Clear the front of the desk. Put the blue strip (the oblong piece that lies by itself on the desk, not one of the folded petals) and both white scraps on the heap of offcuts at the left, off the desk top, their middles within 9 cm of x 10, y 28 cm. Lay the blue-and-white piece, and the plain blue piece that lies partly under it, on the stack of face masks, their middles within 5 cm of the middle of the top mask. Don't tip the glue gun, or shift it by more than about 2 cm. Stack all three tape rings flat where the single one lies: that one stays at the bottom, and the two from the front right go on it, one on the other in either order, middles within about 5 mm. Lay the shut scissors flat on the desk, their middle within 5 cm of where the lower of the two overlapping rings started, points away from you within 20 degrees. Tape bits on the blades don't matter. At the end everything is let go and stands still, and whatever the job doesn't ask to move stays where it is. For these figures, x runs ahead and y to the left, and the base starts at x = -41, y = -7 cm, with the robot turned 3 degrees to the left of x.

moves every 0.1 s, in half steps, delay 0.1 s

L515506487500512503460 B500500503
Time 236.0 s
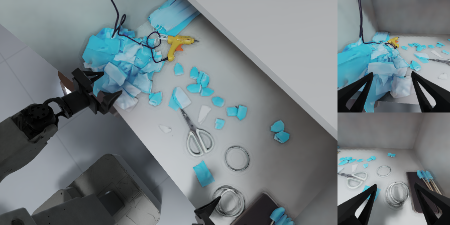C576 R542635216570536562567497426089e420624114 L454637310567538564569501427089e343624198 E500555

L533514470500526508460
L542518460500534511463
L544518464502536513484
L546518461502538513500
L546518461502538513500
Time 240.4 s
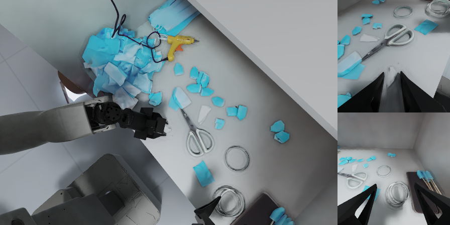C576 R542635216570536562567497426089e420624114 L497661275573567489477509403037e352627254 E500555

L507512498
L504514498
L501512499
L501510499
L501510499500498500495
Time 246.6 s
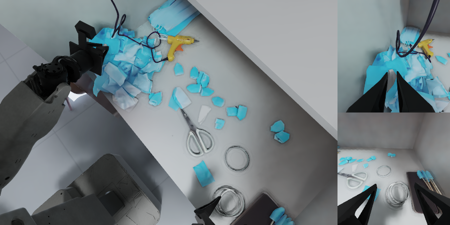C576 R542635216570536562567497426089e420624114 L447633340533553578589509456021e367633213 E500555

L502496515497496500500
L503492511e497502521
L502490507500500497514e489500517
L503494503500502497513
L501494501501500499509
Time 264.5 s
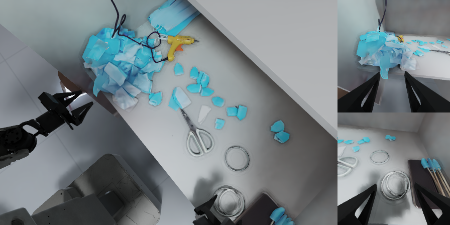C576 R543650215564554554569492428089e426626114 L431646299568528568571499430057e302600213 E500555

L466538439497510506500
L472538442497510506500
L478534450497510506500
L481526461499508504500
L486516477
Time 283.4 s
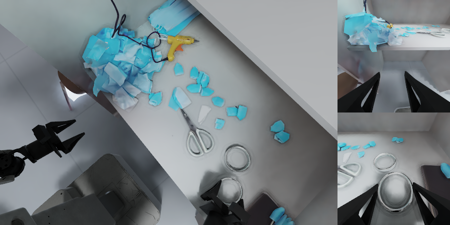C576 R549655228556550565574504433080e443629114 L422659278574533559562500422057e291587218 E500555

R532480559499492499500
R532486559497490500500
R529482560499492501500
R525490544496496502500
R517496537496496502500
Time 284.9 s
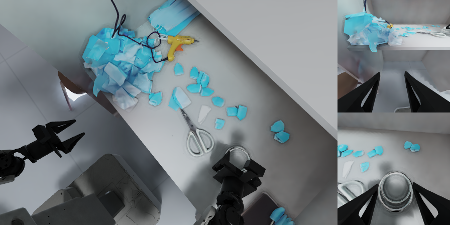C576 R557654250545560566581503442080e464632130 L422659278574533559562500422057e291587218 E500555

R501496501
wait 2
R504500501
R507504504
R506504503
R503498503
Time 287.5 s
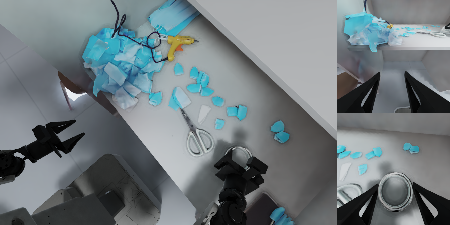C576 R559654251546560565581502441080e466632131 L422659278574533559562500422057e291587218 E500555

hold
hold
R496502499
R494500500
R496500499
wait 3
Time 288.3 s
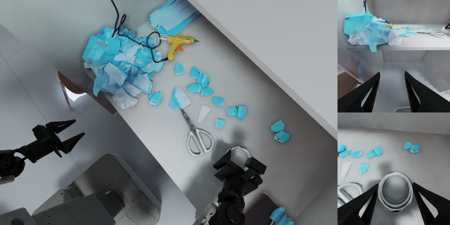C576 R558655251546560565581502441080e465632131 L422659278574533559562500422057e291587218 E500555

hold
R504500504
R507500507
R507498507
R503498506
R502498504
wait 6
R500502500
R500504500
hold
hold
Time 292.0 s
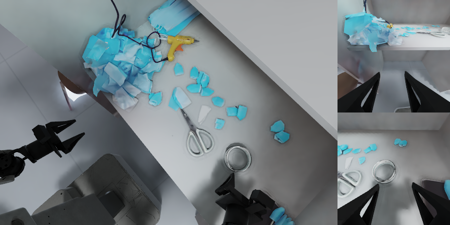C576 R556650233546560566579507439078e460629116 L422659278574533559562500422057e291587218 E500555

R496502480499500504492e513488471
R501502479499500501492
R499504480500500503492
R498504482499500504492
R496502483499500504492e513488474
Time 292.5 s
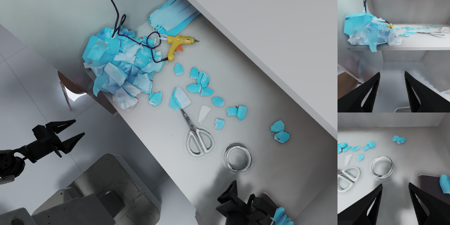C576 R556650228544561565579509439062e462628111 L422659278574533559562500422057e291587218 E500555

R497502486500500503492e517486472
R502500486499500499492
R500502494499500499492
R499500499500500500495
hold
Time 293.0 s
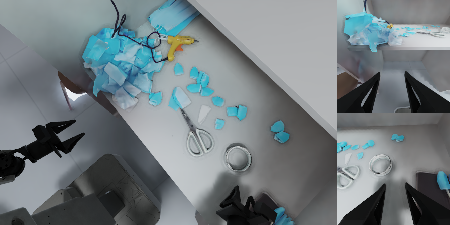C576 R556651226543562565578510439046e464626107 L422659278574533559562500422057e291587218 E500555

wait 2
B502504505
B504509510
B506513513
B508517515
B508518515
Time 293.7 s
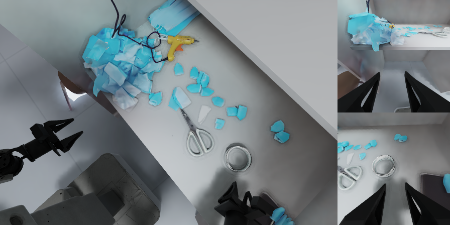C576 R555651229542562566579510440045e464626108 L420659279573533560563500423057e290587217 E500555

B508518516
B508518516
B508518516
B509518516
B509518515
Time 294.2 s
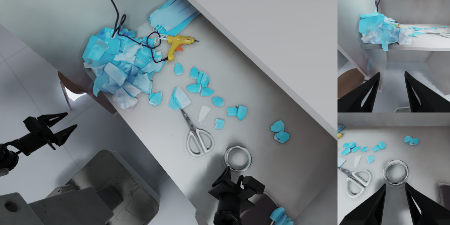C576 R550651242539562568582510444045e466626117 L413659286570533563567500426057e286587217 E500555

B509518515
B509518515
B508518516
B508518516
B508518516
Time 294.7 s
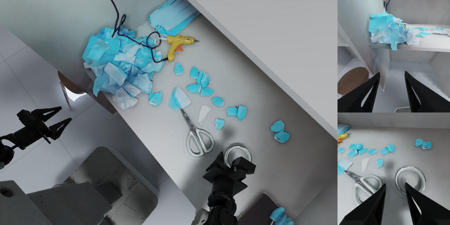C576 R546651253536562569584510447045e467626125 L407659291568533566570500429057e283587218 E500555

B509518516
B509518516
B509518515
B509518515
B508517515
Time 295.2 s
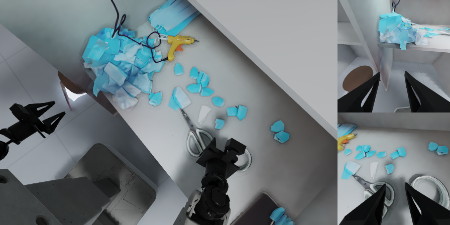C576 R541651263533562571586510451045e467626132 L401659296565533569573500431057e280587218 E500555

B508517516
B508517516
B509518516
B509518516
B509518516
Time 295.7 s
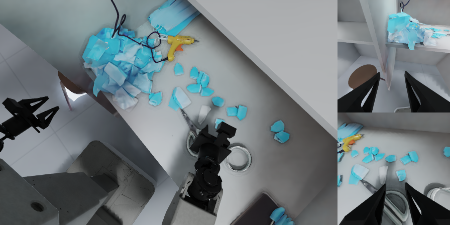C576 R536651275530562572589510455045e468626141 L394659301562533572576500435057e277587217 E500555

B509518516
B509518515
B507513511
B505509506
B503505502
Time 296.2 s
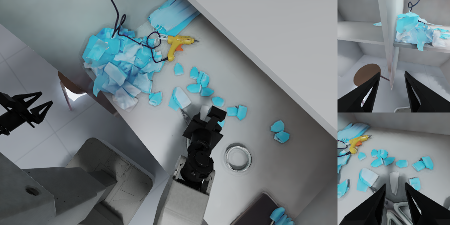C576 R530651285527562573590510458045e468626148 L388659306559533574578500438057e274587217 E500555

hold
hold
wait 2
R505516514497498502500
R508530526494498502500
R509522523
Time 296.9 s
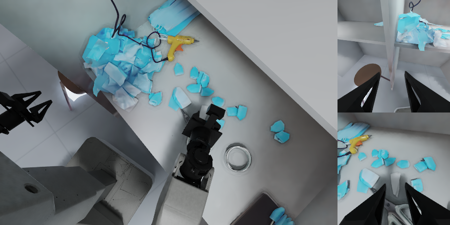C576 R530652286527563573590510458045e468626149 L387659306559533574578500438057e274587218 E500555

R507516522497500502500
R507520517e534496511
R506526515495500503500e539492507
R502514513
R515506504
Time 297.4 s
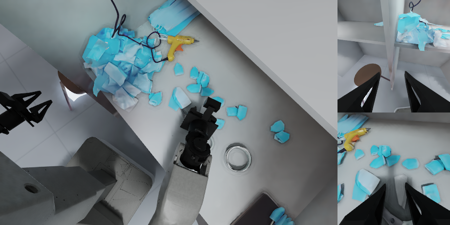C576 R529659293523566571591512459045e473626154 L387659306559533574578500438057e274587218 E500555

R509510503
R504514502e521492495
R504514502e524490493
R503514501
R506516498
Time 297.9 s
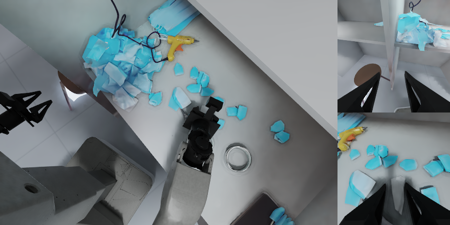C576 R531661293525566571590511459045e476625154 L387659306559533574578500438057e274587218 E500555

R501514497
R499512498
R498512497496500501495e509496499
R498512497496500501495e508496497
R494512499498498501490
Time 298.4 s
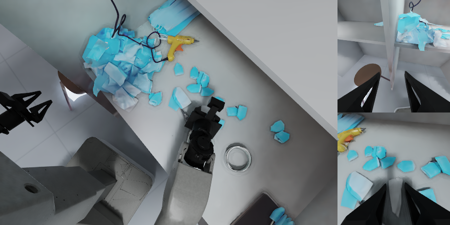C576 R533661293526565571590510458043e478625154 L387659306559533574578500438057e274587218 E500555

R492510498499498503490
R494508499499498503490
R494506499498498501490
R494504499498500501490
R496504498498500501495
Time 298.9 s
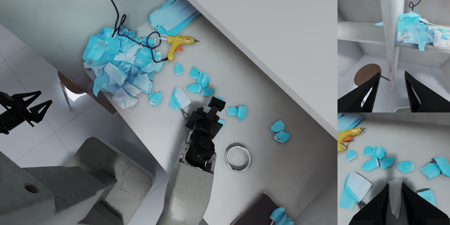C576 R533661294526565571591509459031e479624154 L387659306559533574578500438057e274587218 E500555

R496504498498500501495
R497504499498500501495
R497504499498500501505
R497504499
R497502499
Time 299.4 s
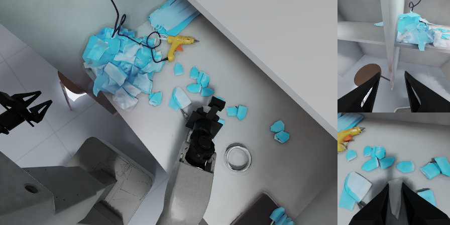C576 R533661294526566571590509458031e479624154 L387659306559533574578500438057e274587218 E500555

R497504499
R497504499
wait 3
R491478501506500498500
R486452505511498495500
R466446514511498495500
R457442526511498495500
R454444531510500493500e496502505
R454448531508500494500e497502507
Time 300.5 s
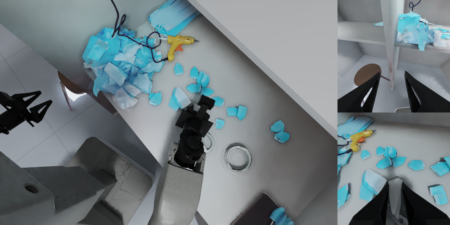C576 R525658295523564573591511461031e476625152 L387659307559533574578500438057e274587218 E500555

R453452534508498494500
R459452535510498493500
R481458525508500494500
R472460526509500496500
R464460529508502494500
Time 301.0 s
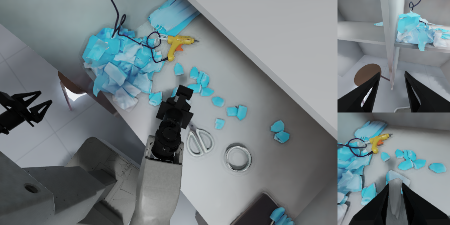C576 R508652301521562576593512464031e472627155 L387659307559533574578500438057e274587218 E500555

R455454533508500494500e498506518
R469460529508500497500e513500513
R479458526508500494500
R482454527509502492500
R460452534510500493500
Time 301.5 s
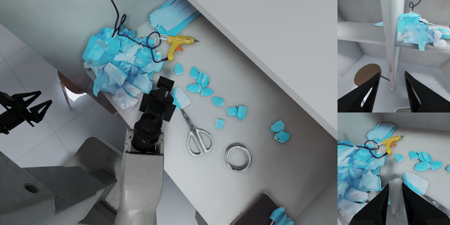C576 R495648307520561577593512466031e469628158 L387659307559533574579500438057e274587218 E500555

R467462527509500496500
R473460528508502497500e503504519
R471458529508502494500e507504524
R463450535510500493500
R479460526508502494500
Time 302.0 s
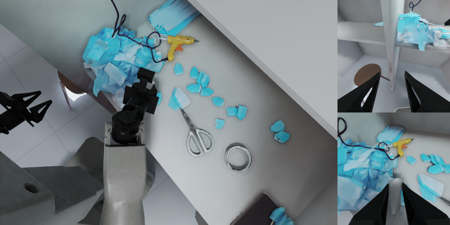C576 R482644312519559578594512469031e467630163 L387659307559533574579500438057e274587218 E500555

R475460527508502497500
R467458530509500496500e499506527
R454454536509500496500e499506534
R479460526509502496500
R482458527509502496500
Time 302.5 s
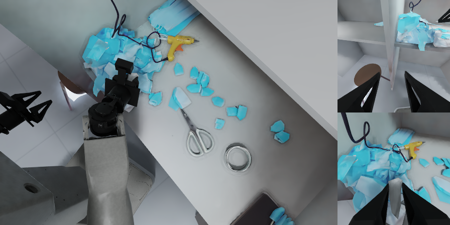C576 R469641317518558580595511471031e464631167 L387659307559533574579500438057e274587218 E500555

R467460530509502496500
R453456537509500496500
R473462528508502497500e504504531
R478462532508502497500e507502536
R477462537509502496500
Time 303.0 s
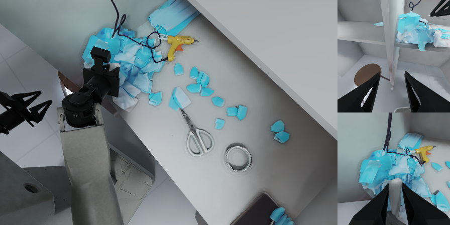C576 R454635323515555582596512475031e459633175 L387659307559533574579500438057e274587218 E500555

R469462543509502496500
R468468560506502498500
R472474572504500499500
R499476556
R517478554504504499500
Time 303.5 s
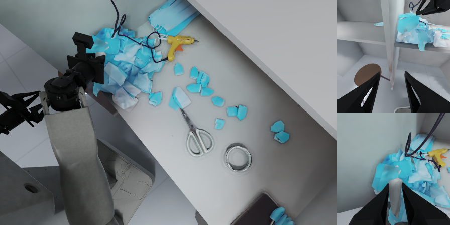C576 R442634334512555582597512477031e455634186 L387659307559533574579500438057e274587218 E500555

R521488556502502499500e519494557
R521492541503502498514e521496541
R526480524505504497510
R522484507503504498506
R517484503504504499500
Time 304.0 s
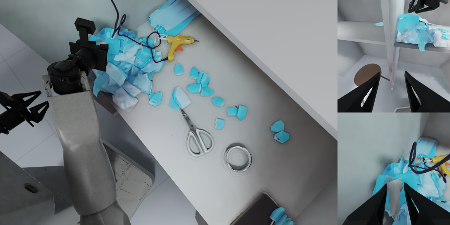C576 R444633342513556582597511478040e457634196 L387659307559533574579500438057e274587218 E500555

R519484504506506498500
R521484505506506498500
R519486478
R518482452
R531490435502502499515
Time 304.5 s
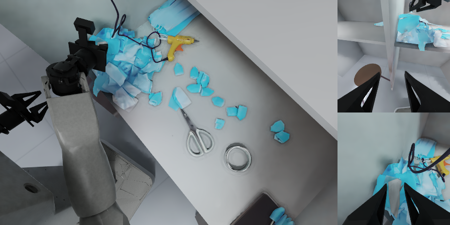C576 R444632342513555583597512477040e456634195 L387659307559533574579500438057e274587218 E500555

R546506433501502497515
R553508435502502499509e554490430
R534504460e544492458
R536502464
R545498455
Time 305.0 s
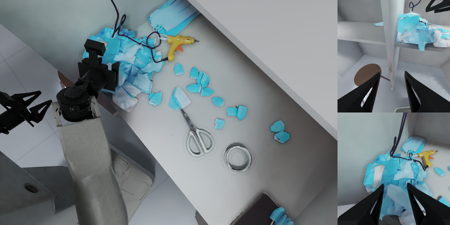C576 R453632326514554583597511477054e465633179 L387659307559533574579500438057e274587218 E500555

R547498449504500499500
R537506455
R531508464
R526502470e536484468
R520496477e537484473
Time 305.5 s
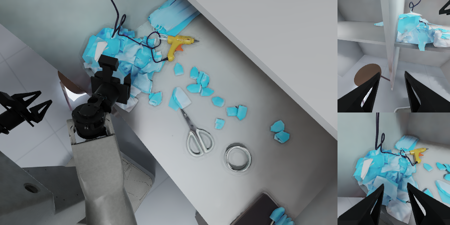C576 R462633316514553583597511476054e473629167 L387659307559533574579500438057e274587218 E500555

R521496481503502498500
R520498484
R515498487
R513498487
R517494489
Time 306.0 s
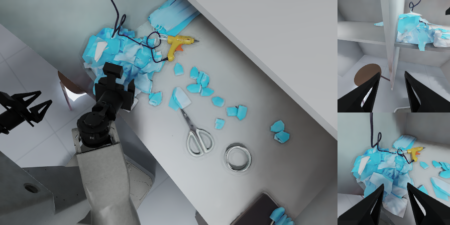C576 R465634312515553584597510476054e478627163 L387659307559533574579500438057e274587218 E500555

R512494489e523488487
R513498491e525488488
R511496495
R504494499
R502492503
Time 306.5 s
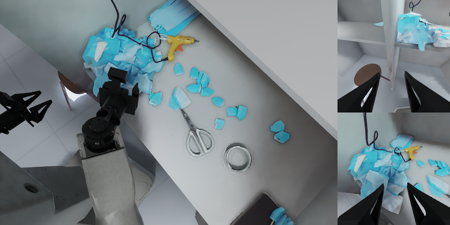C576 R468635309515553583597510476054e482625159 L387659307559533574579500438057e274587218 E500555

R501492504
R501492504
R501494502
R501496502
hold
hold
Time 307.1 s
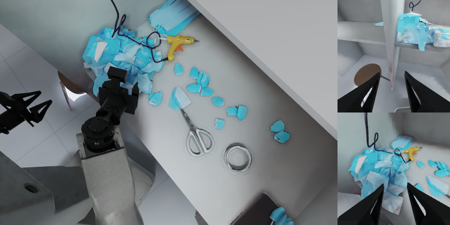C576 R468634310515552584596510476054e482625160 L387659307559533574579500438057e274587218 E500555

hold
R503500501e503498498
R508504504502496499500e506496498
R514508510503492498500e512494499
R522512514503488498500e516494499
R538516517504486495500e522492500
R546520517503484493500e529488500
R549524515500482493500e532486500
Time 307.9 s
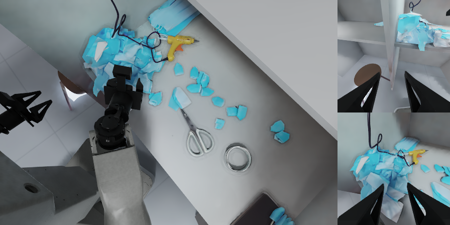C576 R470635313506549587598512487054e485624160 L387659307559533574579500438057e274587218 E500555

R552526513500478493500e534486501
R562526509500478493500e536484500
R567530503497476492500e538482499
R570530496497474492500e538480499
R571528491496474493500e538480499
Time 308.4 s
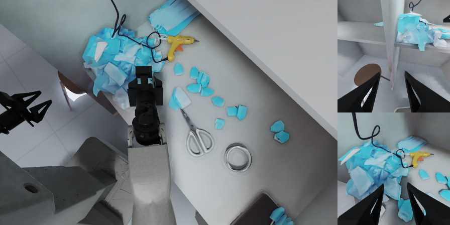C576 R481642316488549587599508509054e493620160 L387659307559533574579500438057e274587218 E500555

R573528482491476494500e538480499
R574526477489476495500e536480500
R573524472489478495500e535478498
R572522468489480495500e532480498
R566518462489480498500e529480497
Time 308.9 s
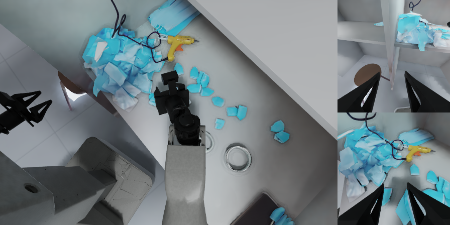C576 R497648311470555578595506532054e501616160 L387659307559533574579500438057e274587218 E500555

R562514463489482498500e526482499
R555510467489486498500e523484499
R544506472492490498500e517488500
R533504478493492500500e513490498
R522504485496496501500e509494499
